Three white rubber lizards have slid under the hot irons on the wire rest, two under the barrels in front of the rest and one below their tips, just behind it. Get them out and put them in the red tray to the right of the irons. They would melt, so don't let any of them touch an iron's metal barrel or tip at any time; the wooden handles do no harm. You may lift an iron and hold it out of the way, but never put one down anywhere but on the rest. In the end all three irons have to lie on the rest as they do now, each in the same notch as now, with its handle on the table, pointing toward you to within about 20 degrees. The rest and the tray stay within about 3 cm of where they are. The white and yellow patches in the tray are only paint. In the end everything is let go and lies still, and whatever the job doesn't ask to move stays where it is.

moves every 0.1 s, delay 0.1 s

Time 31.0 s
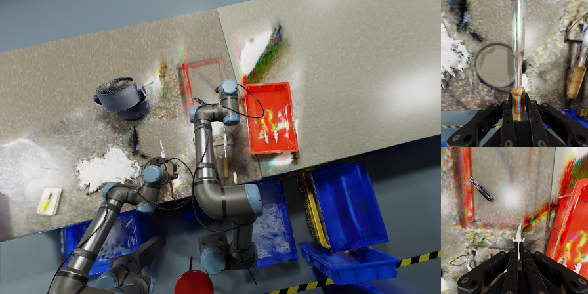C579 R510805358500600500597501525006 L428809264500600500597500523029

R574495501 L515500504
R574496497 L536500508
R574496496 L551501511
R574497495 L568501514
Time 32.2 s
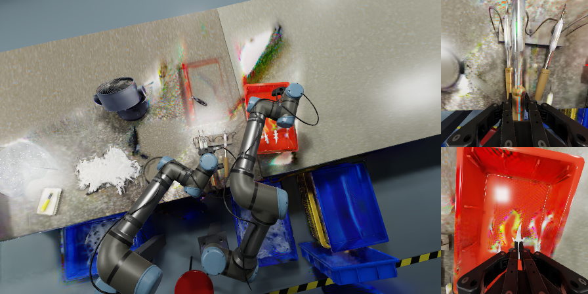C579 R580812356499600500597501525006 L488809278500600500597500523029

R508550496 L518534521
R503535498 L502542519
R502526499 L499540516
R501512500 L498534508
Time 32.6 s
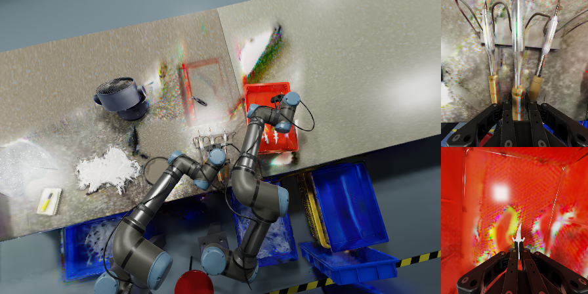C579 R582828355499600500597501525006 L495819284500600500597500523029

R500506499 L498531503
R501501500 L499522500
L499517500
L499509500
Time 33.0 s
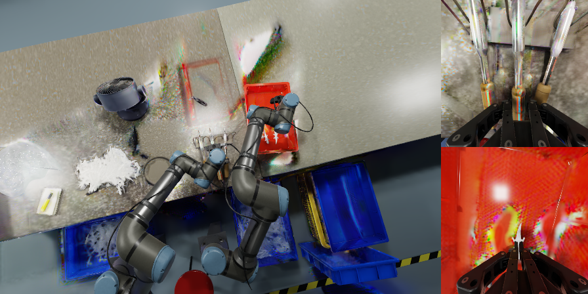C579 R582831355499600500597501525006 L495830286500600500597500523029

L499505499
L499503500
L499503500
L499502500
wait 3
R500499500500500500527 L500501500500500500514
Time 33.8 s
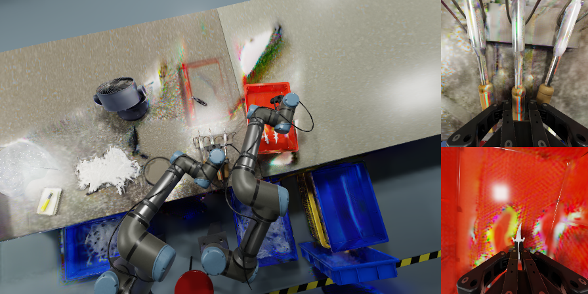C579 R582831355500600500597501525006 L494831286500600500597500523029

R500499500500500500527 L500500500500500500513
R500499500500500500527 L500500500500500500513
R500499500500500500516 L500499499499500501508
R500492500500500500505 L500493499
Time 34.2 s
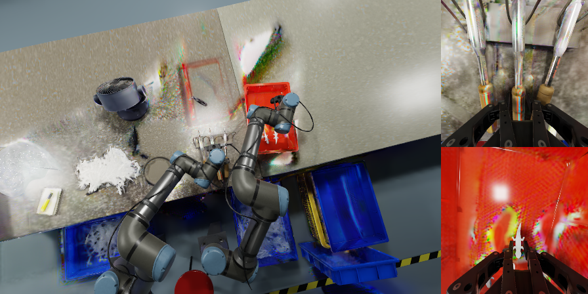C579 R583831355500600500597501525030 L494832286500600500597500523043

R500484500 L501486500
R500463500 L500469500
R500445500 L500454501
R500429499 L487444496501500499540
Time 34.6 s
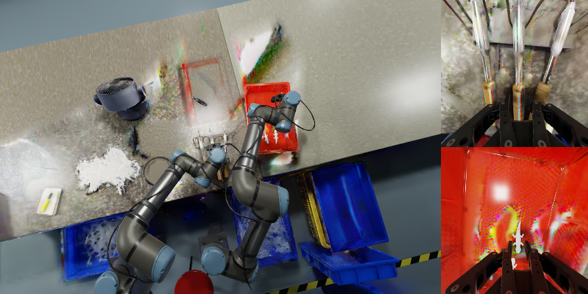C579 R582824355499600499597501525032 L494826286499600499597501523042

R500424498 L475444492501500499540
R501425497501500500540 L459448485501500499540
R501431496501500500540 L452453483500500500533
R501450496500500500540 L451461482500500500520
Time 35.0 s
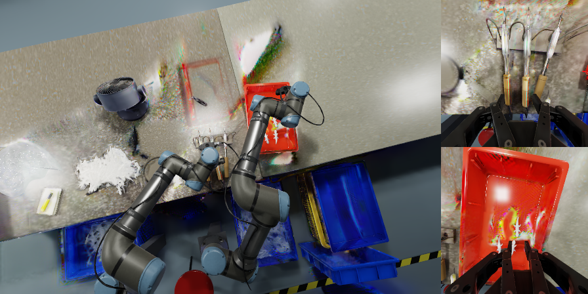C579 R583801354499600499597501525032 L487809283500600500597500523067

R500465497500500500540 L456464485500500500508
R500484498500500500532 L470475489
R500495499500500500520 L479482493
R500498500501500500508 L491492496
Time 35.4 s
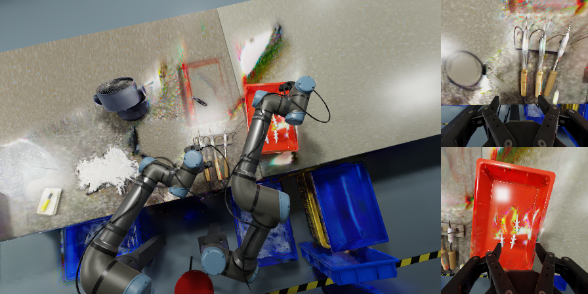C579 R583787353499600499597501525083 L470796277500600499597500523088

R500498500 L496495498
hold
R499497500 L500498500
R499498500 L500498500
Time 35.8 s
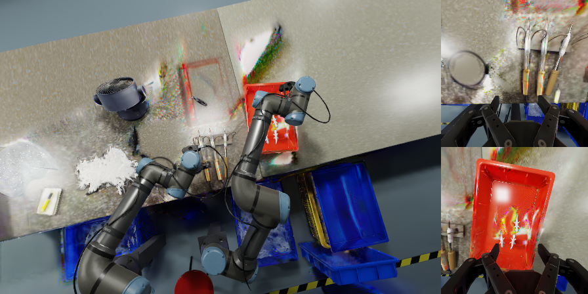C579 R583787353499600500597501525088 L469795276500600499597500523088

L500498500
hold
hold
hold
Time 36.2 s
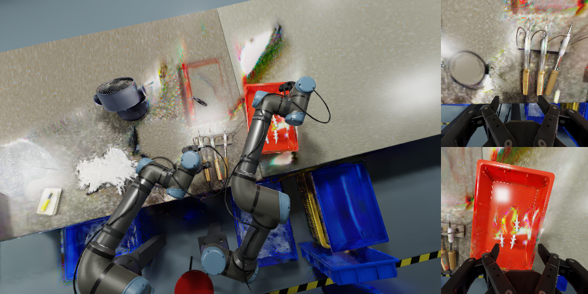C579 R583787353499600500597501525088 L469794276500600499597500523088

hold
hold
hold
hold
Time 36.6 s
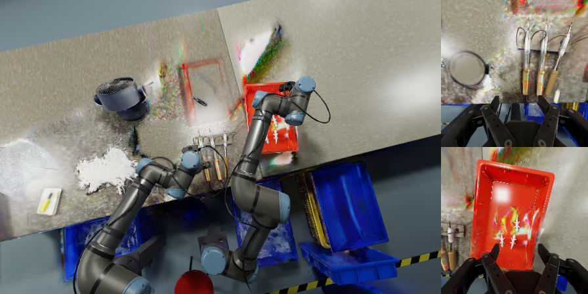C579 R583787353499600500597501525088 L469794276500600499597500523088

hold
hold
hold
hold
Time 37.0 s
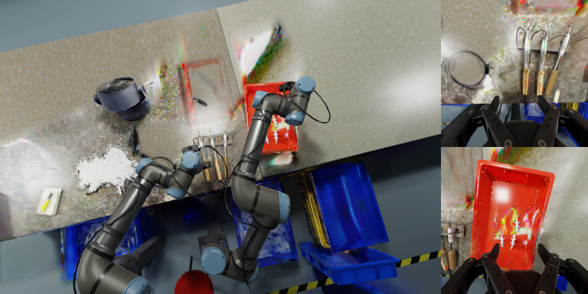C579 R583787353499600500597501525088 L469794276500600499597500523088

hold
hold
hold
hold
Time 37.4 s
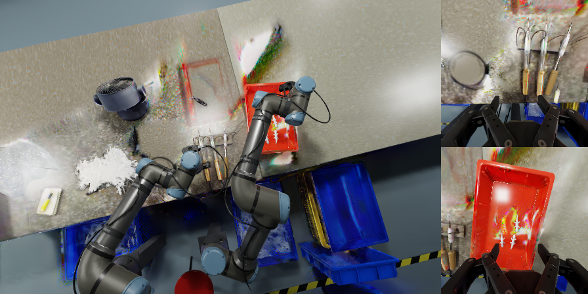C579 R583787353499600500597501525088 L469794276500600499597500523088

done
